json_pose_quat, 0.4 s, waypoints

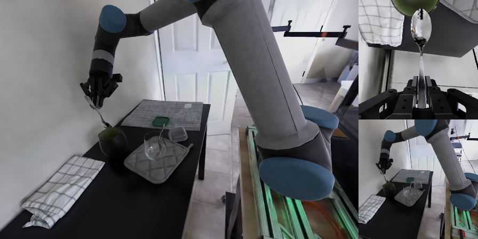R 627 69 256, -25 75 -61, -95 -31 1, 9. Camera 209 417 467, 28 -79 -54, -95 -30 -6
{"arm": {"position": [0.627, 0.069, 0.256], "rotation": [0.256, -0.726, 0.528, 0.359], "gripper": 0.009}}

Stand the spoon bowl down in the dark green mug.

{"arm": {"position": [0.634, 0.066, 0.203], "rotation": [0.256, -0.726, 0.528, 0.360], "gripper": 0.000}}
